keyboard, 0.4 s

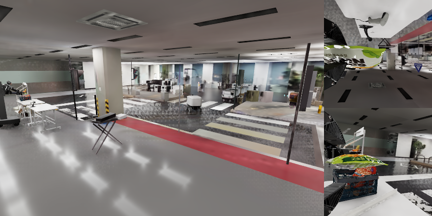R -4809 765 5697, -33 16 93, 16 98 -11, 72. L -4962 798 5880, 87 0 -50, 0 -100 0, 30. Camera 1100, 0 22 98, 100 0 0

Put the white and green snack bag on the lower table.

R> a34 f16 w65 j1 x5 L> w1 x3
